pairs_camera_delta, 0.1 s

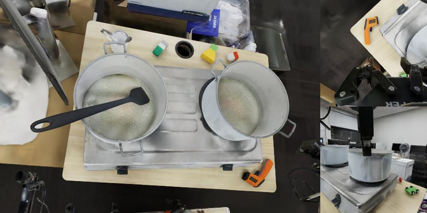R 479 169 789, -18 17 97, -72 -69 -1, 65. Camera 983, 23 -25 -94

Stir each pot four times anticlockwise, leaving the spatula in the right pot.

position x=-41 y=-11 z=-22 rotation rx=-1.6 ry=+0.9 rz=+0.9 grip=+1
